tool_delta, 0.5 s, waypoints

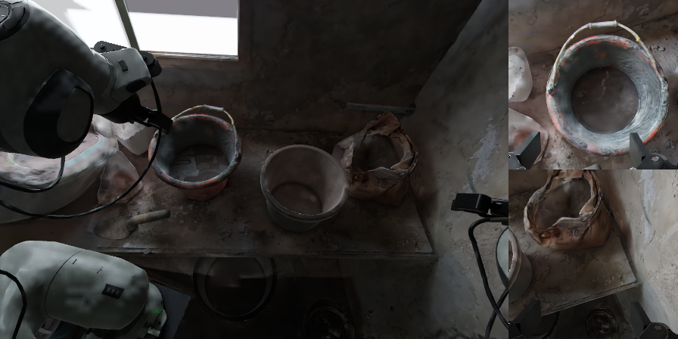R 463 448 228, 16 87 47, 95 0 -32, 88. L -223 460 445, 14 89 44, 95 1 -32, 88. Camera 847, 4 82 57, 100 -5 0

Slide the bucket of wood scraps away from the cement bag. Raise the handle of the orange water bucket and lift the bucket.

R505476527504495496463 L521503525494495519453
